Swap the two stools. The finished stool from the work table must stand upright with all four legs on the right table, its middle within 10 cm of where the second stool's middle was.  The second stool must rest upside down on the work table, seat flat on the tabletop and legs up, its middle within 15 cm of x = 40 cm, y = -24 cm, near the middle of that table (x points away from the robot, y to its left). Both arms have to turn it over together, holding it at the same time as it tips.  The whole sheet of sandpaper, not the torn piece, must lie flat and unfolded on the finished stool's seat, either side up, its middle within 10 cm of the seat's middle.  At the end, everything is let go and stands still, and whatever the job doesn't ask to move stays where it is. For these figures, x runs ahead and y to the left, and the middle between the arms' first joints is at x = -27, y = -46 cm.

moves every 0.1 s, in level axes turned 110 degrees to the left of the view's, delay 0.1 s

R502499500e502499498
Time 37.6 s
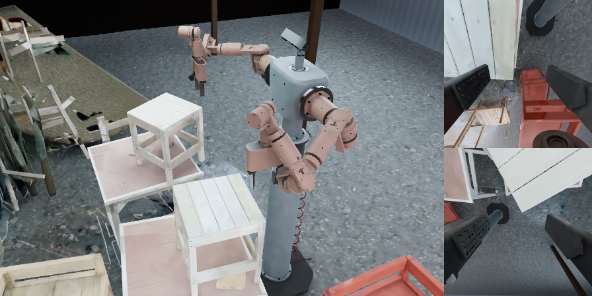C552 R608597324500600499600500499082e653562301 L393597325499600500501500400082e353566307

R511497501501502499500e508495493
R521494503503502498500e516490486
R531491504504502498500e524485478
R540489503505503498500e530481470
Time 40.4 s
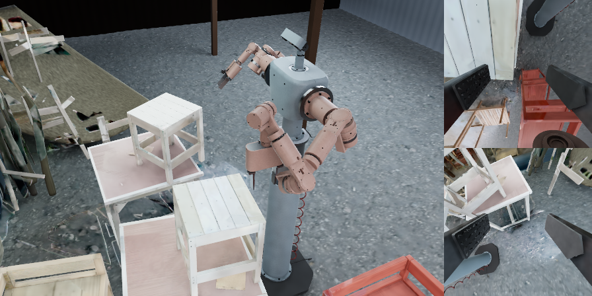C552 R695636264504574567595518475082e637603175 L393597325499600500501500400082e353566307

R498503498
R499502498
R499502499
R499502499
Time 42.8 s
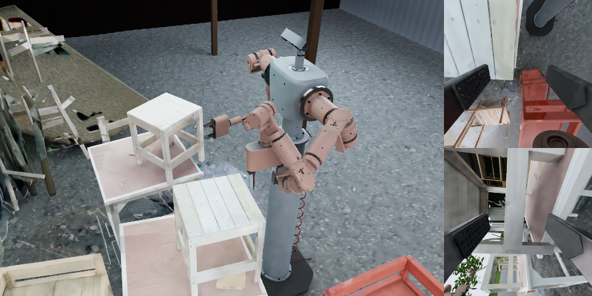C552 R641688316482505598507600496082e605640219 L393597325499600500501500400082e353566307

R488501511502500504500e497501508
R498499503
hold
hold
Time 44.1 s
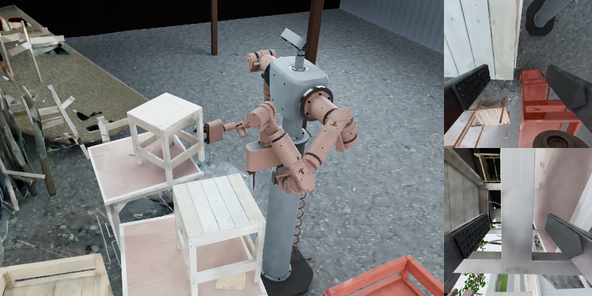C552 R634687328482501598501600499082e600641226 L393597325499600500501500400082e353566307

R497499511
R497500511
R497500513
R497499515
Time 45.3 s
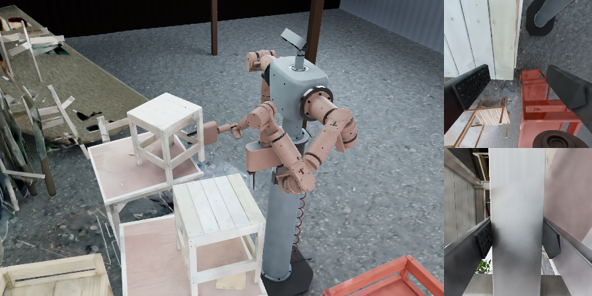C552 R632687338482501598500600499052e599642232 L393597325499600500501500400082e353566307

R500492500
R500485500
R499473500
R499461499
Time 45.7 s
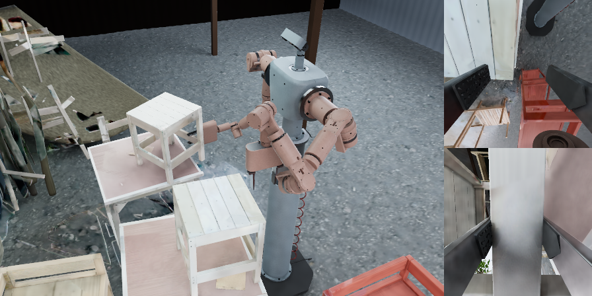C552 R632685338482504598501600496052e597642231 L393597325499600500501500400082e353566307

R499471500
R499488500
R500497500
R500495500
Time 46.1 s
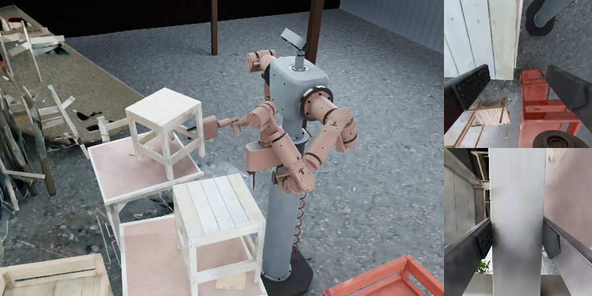C552 R631678338482504598502600496052e592641228 L393597325499600500501500400082e353566307

R500495500
R500495500
R501496500
R501498501
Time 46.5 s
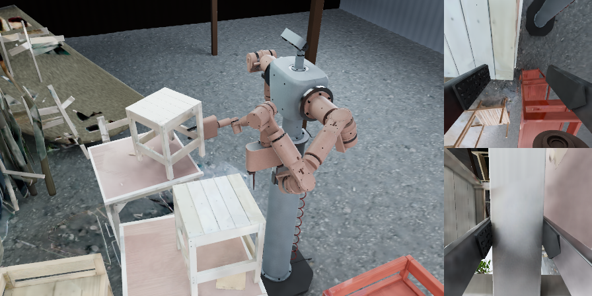C552 R631677338482504598501600497052e592641227 L393597325499600500501500400082e353566307

R500499500
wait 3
R500493500
R499487500
R496477501500497500490
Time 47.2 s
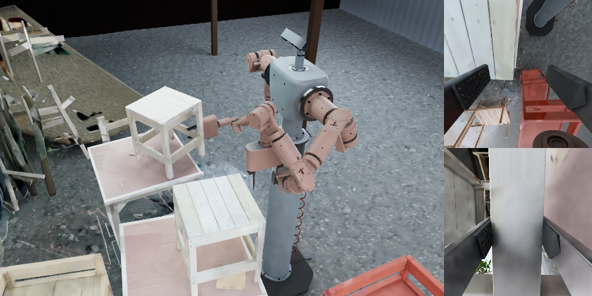C552 R631674338482503598500600497052e592641227 L393597325499600500501500400082e353566307

R493469502500494500490
R488459503501491500490
R485453503501490499490
R482452504501488499490
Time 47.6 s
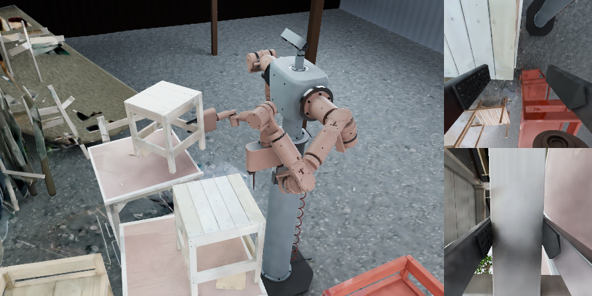C552 R627661339473502596498600498052e593641225 L393597325499600500501500400082e353566307

R481453505501487499490
R480454506501486500490
R479453507502486500490
R479453507502485500490
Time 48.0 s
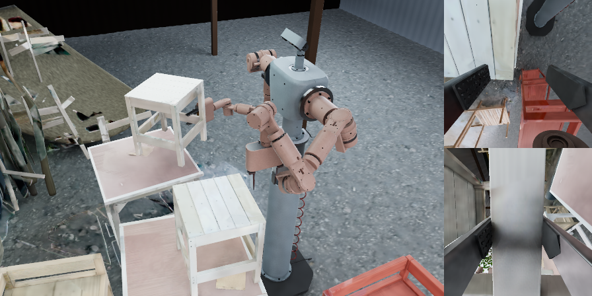C552 R618642341454500589497600498052e600641226 L393597325499600500501500400082e353566307

R479453507503484499490
R478453507503483499490
R477452508502483500490
R477452509502483501490
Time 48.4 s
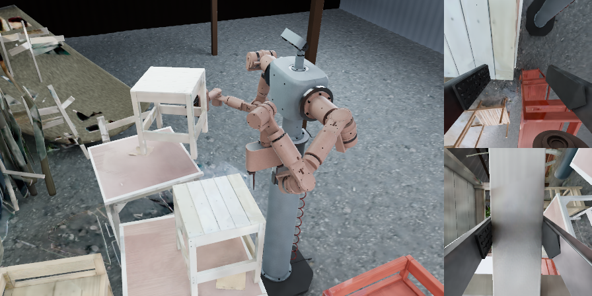C552 R607623344433498574496600499052e612640236 L393597325499600500501500400082e353566307

R477453509503483501490
R476453509503483501490
R476453510503483501490
R476452510503484501490
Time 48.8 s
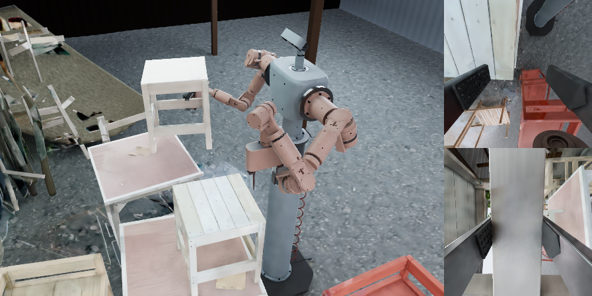C552 R594603346414495551493600498052e623635256 L393597325499600500501500400082e353566307

R475452510503484501490
R474452510502484501490
R475452511502485501490
R474452511503486502490
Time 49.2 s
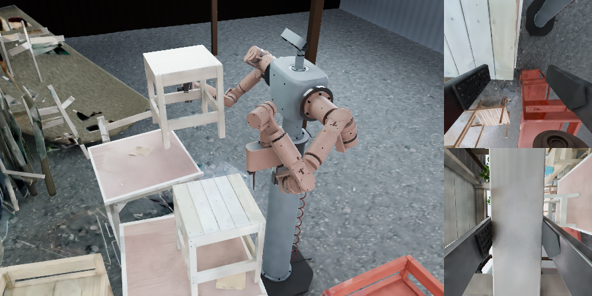C552 R585587349405494532493600498052e626627274 L393597325499600500501500400082e353566307

R474452511503486502490
R473452511502487502490
R472451511502489502490
R474456510501491502490
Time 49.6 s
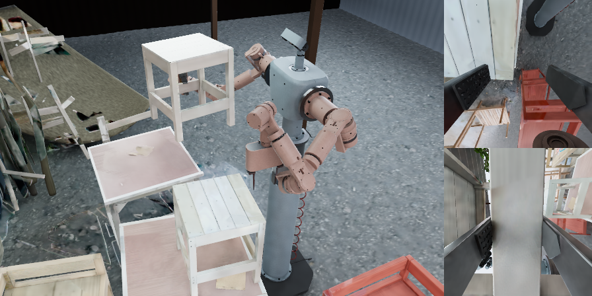C552 R572567352401492510492600499052e623613294 L393597325499600500501500400082e353566307

R476460509501492502490
R481467509501494501490
R484472508501496501490
R492484506
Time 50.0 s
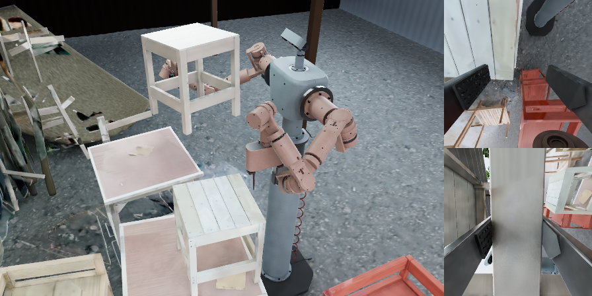C552 R564555354400491500491600499052e619603304 L393597325499600500501500400082e353566307

R497493504
R500498504
R500498504
R501498504
R501498504
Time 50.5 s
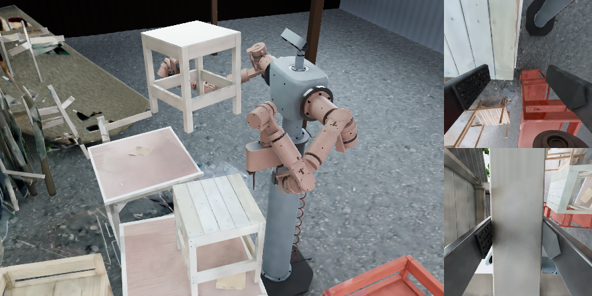C552 R563553355400491499491600499052e618601306 L393597325499600500501500400082e353566307

R500498502
hold
hold
hold
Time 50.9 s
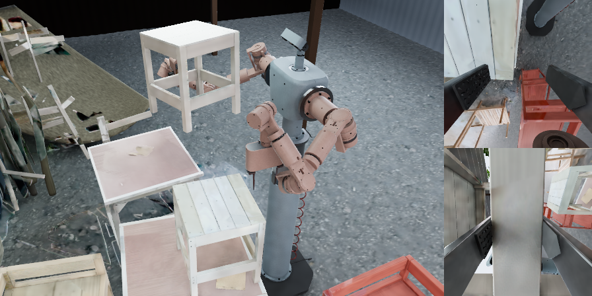C552 R563553355400490500490600499052e618601306 L393597325499600500501500400082e353566307

hold
L502500501500501499500e500500500
L508501502500504497500e502502501
L515501504500507495500e504503502
L523501506500511493500e505504503
L531501507501514490500e507506503
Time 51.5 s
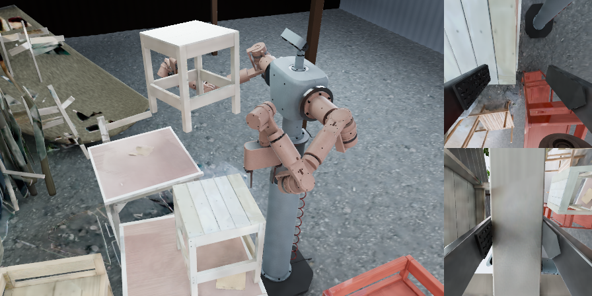C552 R563553355400490500490600499052e618601306 L397597327504600501493501400082e354567308

L537500508502517487500e508508504
L543498509503519485500e510510504
L548495509503520484500e511510505
L552492509505522482500e513510505
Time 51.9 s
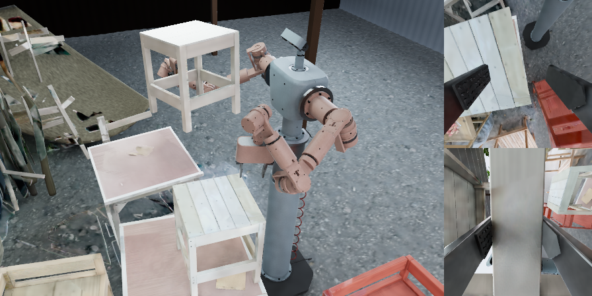C552 R563553355400490500490600499052e618601306 L414596331524597501468508406082e357570309

L555489509506522480500e513512505
L556485510508522479500e514513505
L556480510510522478500e515513505
L555476510511520478500e516513504
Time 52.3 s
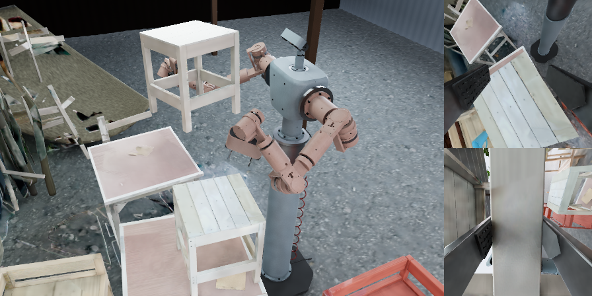C552 R563553355400490500490600499052e618601306 L437591335550586499444531423082e363575311

L553472510512519477500e516513504
L551469511513517477500e516513503
L547466513514515477500e516513503
L542464514515513477500e516513502
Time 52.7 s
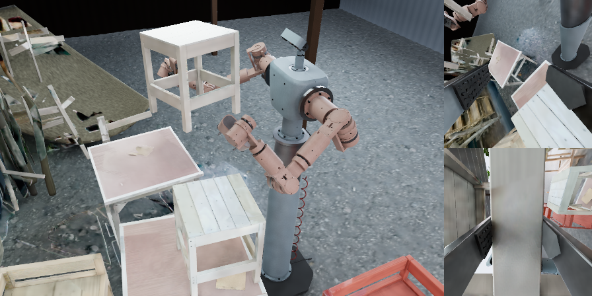C552 R563553355400490500490600499052e618601306 L461576341578563496443568453082e370581313

L537464514515510478500e516513501
L532464515514507479500e515512501
L527465516514505481500e514511501
L522467516513504482500e514510501
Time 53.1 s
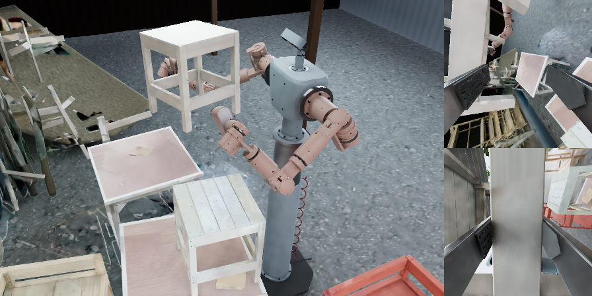C552 R563553355400490500490600499052e618601306 L473563346591540497460588475082e375585313

L518470515512502484500e513509500
L514474515510501486500e511508500
L510478513509500489500e509506500
L507483511507500491500e508505500
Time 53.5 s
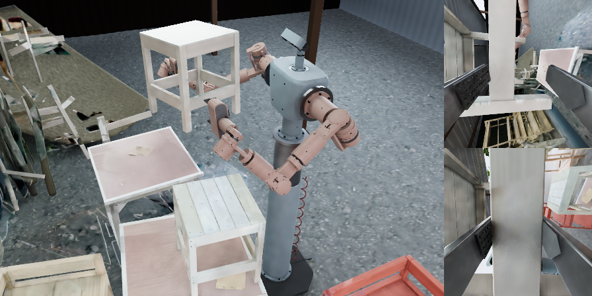C552 R563553355400490500490600499052e618601306 L480550354598518500482598494082e380589313

L505487508505500493500e506504500
L503493505502499496500e503503500
L501497502e501501500
hold
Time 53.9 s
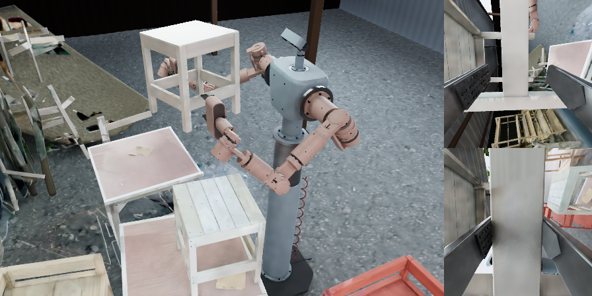C552 R563553355400490500490600499052e618601306 L482546356599512501488599499082e382590313

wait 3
L506499500
L511497500
L512496499
L513498499
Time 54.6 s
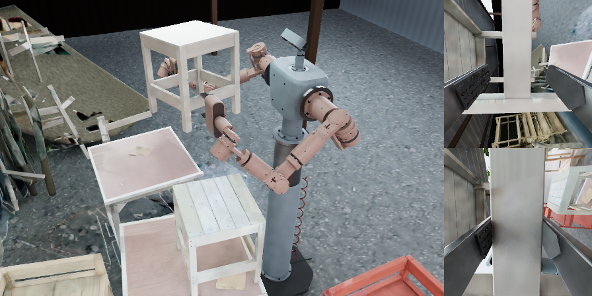C552 R563553355400490500490600499052e618601306 L484546356599511502489599499082e384590314

L514501500
L515502499
L514502499
L511501500
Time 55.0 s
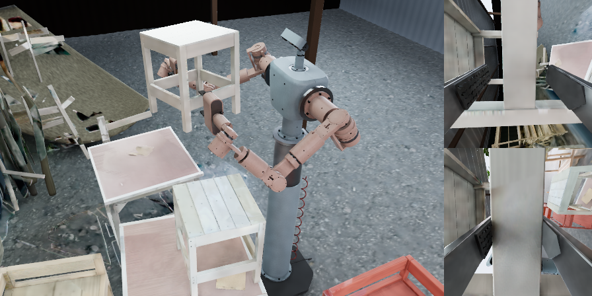C552 R563553355400490500490600499052e618601306 L490545356599511502489599499082e387590315

L510501500
L510501500
L510501500
L508501499
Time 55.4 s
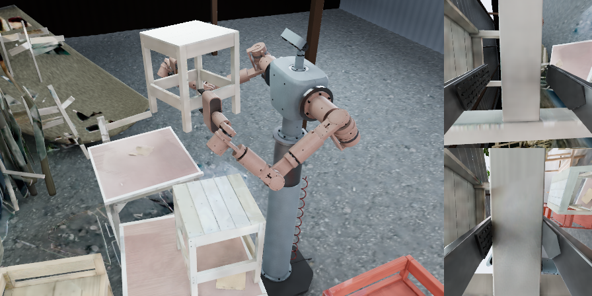C552 R563553355400490500490600499052e618601306 L494546356599511501489599499082e389590315

L507502500
L507501500
L507501500
L506501500
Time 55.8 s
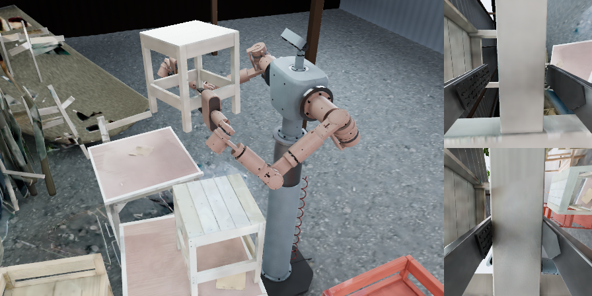C552 R563553355400490500490600499052e618601306 L497546356599511501489599499082e391590315

L505501500
L502500500500501500460
L501500499500501500460
L500500500500500500460
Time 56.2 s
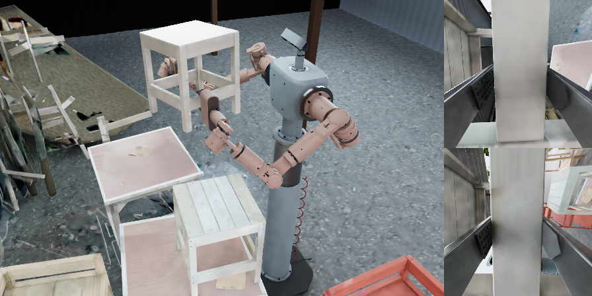C552 R563553355400490500490600499052e618601306 L498547356599511501489599499056e392590316

L500500500500500500460
L500500500500500500460
L500500500500500500460
L501492500
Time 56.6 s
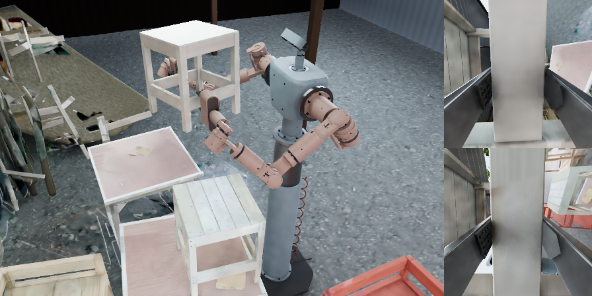C552 R563553355400490500490599499052e617601306 L498547356599511501489599499053e392589316

L502483500
L501487500
L501495499
R500502500 L500498499
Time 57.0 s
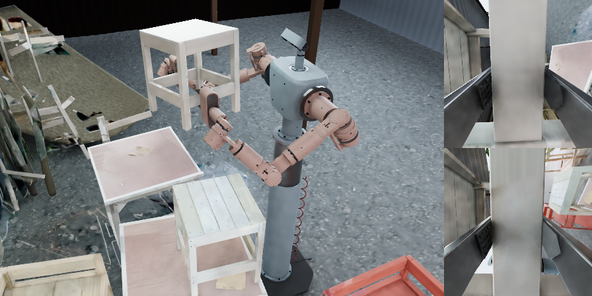C552 R564552355401488500488599499052e618601306 L499545356599513501487599499053e392587317

R500502500 L500498500
L501498500
L500498499
L500498499
L500498500
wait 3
R500500500506501500490 L500499500505501500490
R500500501512502500490 L500499500511501500490
R500500500522503500490 L500500499522503500490
R499500500529503500490 L500500500530504500490
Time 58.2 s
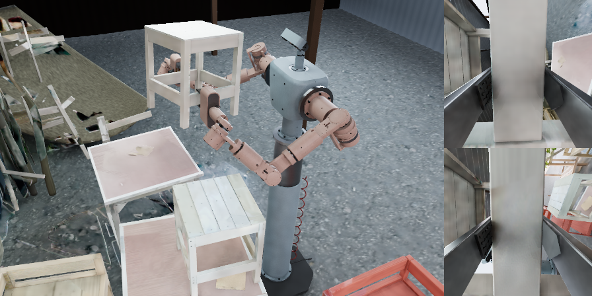C552 R564551355401488500489598513052e617601306 L499544356599513501487598513053e393587317

R500500500538505500490 L500500500538505500490
R500500500542505500490 L500500500542505500490
R500500500544505500490 L500501500544505500490
R500500501543505500490 L500501499543505500490
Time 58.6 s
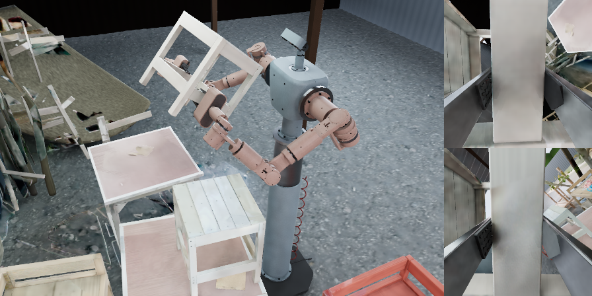C552 R564551355401489500492572569052e617601306 L499544356599512501491572568052e394587317

R500500501543506500490 L500501500543505500490
R500499500542506500490 L500501500542505501490
R500499501542505501490 L500501500542505501490
R500499501542505501490 L500502500543505500490
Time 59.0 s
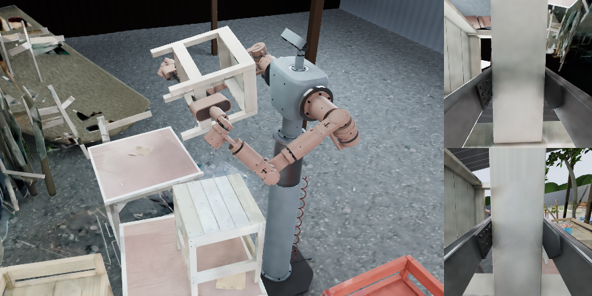C552 R564552355401489501500502600052e617601306 L499543355599512500499503600052e396588317

R500499501542505500490 L500502500543506500490
R500499501542506500490 L500502500542506501490
R500499500543505501490 L501502500543505501490
R500499500543505501490 L501501500543505500490
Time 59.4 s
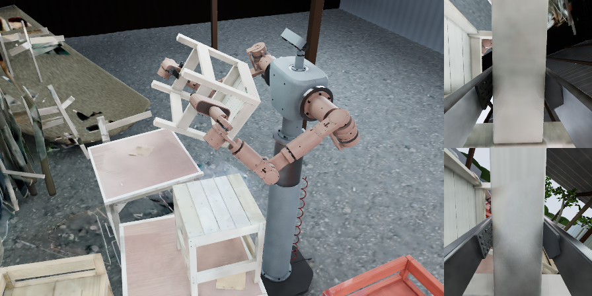C552 R564552355401489501508438578052e617601306 L499544355599513500508439579052e397588317

R500498500543505500490 L500502500543505500490
R500498500542505500490 L500502500543505501490
R500499499537505500490 L500502500538505501490
R500499499532504501490 L500503500533504501490
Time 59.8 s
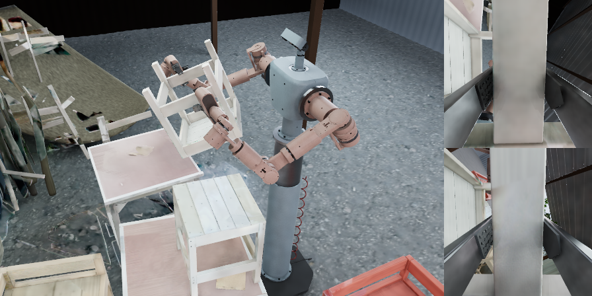C552 R564552356401488501511406532052e617601306 L499544355599512500512406533052e398589317

R500499499523502501490 L500503500523503500490
R500499500515501500490 L500502500516502500490
R500499500506501500490 L500502500507501501490
L500502500
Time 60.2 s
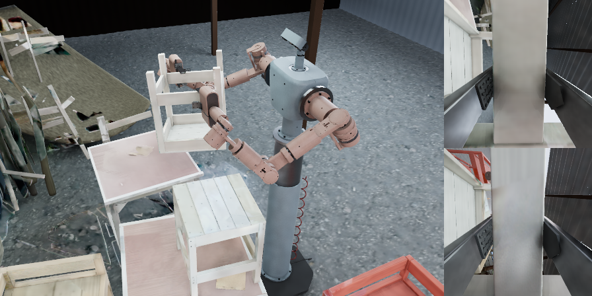C552 R564552355401488501512401502052e616601306 L499544355599512500512401503052e399589316

L500503500
L500503500
L500502501
hold
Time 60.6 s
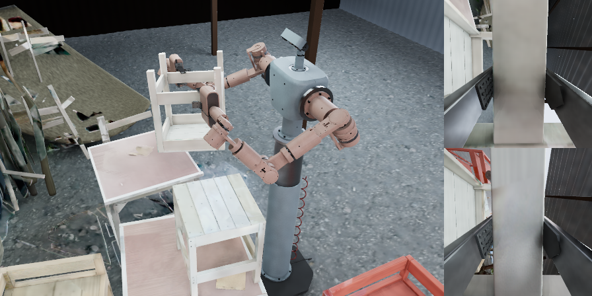C552 R564552355401488501512401502052e616601306 L499544355599513500513401502052e399589316

R500500500501500500532
R500500499501500500532
R500500500500500500521
L500497499
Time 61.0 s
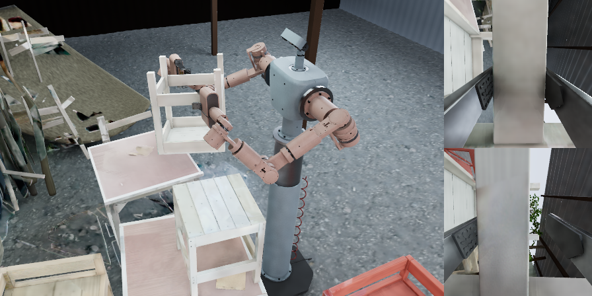C552 R564551355401488501512401501082e617601306 L499546355599515500515401502052e399589317

L500498500
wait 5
R512504501e508497499
R540513502499500499500e526492497
R561517501e539487494
R554512499e535488493
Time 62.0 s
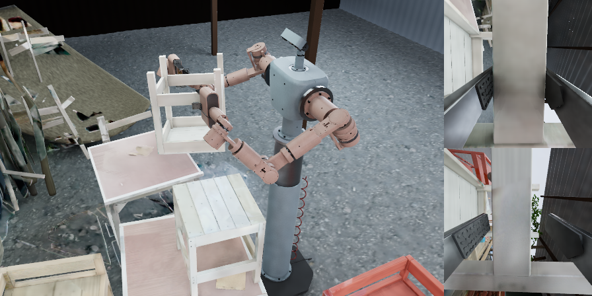C552 R576555355401488500512401502082e622599306 L499546355599515500515401502052e399589317

R526504498e517495496
R506500499
hold
hold
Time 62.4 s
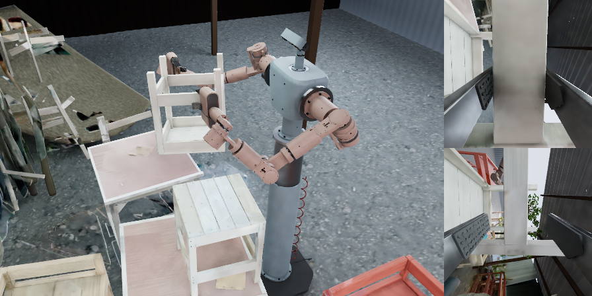C552 R584556355401488501512401502082e629596304 L499546355599515500515401502052e398588317

hold
L495500511499496501490e493498500
L479499540497485503490e475490502
L453495576497472504490e452480501
L423485601500462504490e434470497
L396471606503457502490e425462490
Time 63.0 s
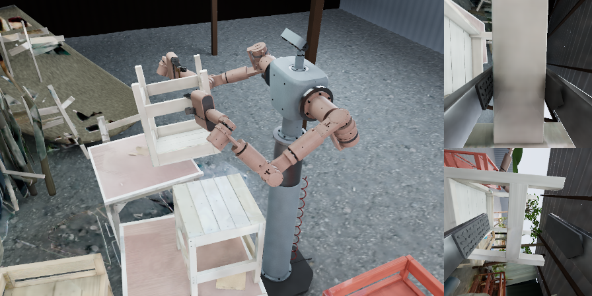C552 R584556355401488501512401502082e629596304 L482544382593519532516402513052e382581315

L379456594506457498490e425459483
L378448572509463496490e433461477
L396450547509471497490e448466477
L431465524506482498490e468477483
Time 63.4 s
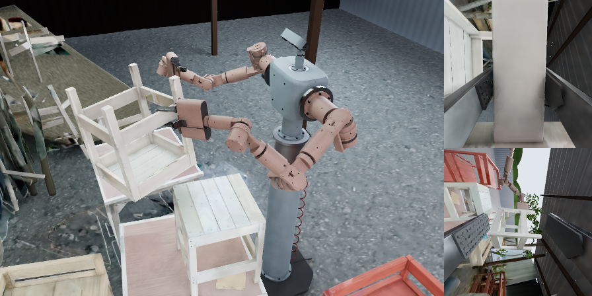C552 R584556355401488501512401502082e629596304 L440528412567512573506401510052e360569310

L470484508503493499490e486491492
L493496501
hold
hold
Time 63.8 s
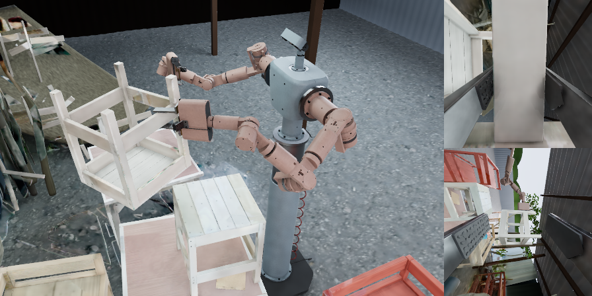C552 R584556355401488501512401502082e629596304 L429522415559508580502400509052e353564307

L498498501
L498499501
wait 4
R500501501499500501500e499502499
R497503503497500501500e497503499
R492505505493500501500e495504500
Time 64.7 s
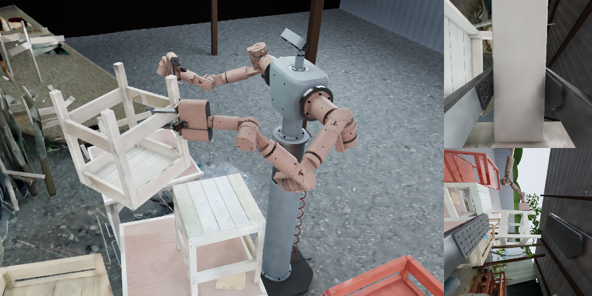C552 R583556355401488501512401502082e629597304 L428522416559508580503400508052e353564307

R488507508490499501500e493506500
R484510510487499501500e491507500
R481513513483499501500e489509499
R477516514481499501500e487511499
